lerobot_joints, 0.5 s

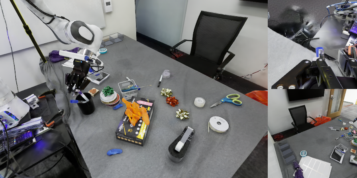R joints -28 14 19 -136 -34 99 -17, 279 -172 174, -71 -40 -59, -50 87 1, 32. Camera 255 -751 616, 41 63 -66, 81 -59 -5
{"j1.pos": -28.4, "j2.pos": 14.1, "j3.pos": 19.2, "j4.pos": -136.1, "j5.pos": -34.4, "j6.pos": 99.0, "j7.pos": -17.2, "grip.pos": 36}

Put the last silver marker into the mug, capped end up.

{"j1.pos": -26.6, "j2.pos": 12.8, "j3.pos": 20.7, "j4.pos": -131.4, "j5.pos": -31.6, "j6.pos": 94.2, "j7.pos": -20.1, "grip.pos": 36}
